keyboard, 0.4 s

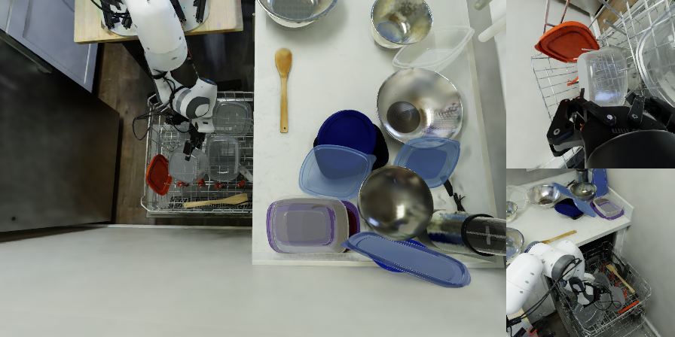R -270 1051 223, -31 66 -68, 27 75 61, 87. Camera 752, 0 99 15, 100 0 0

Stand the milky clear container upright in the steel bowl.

> d2 r18 w5 i1 l1 x43
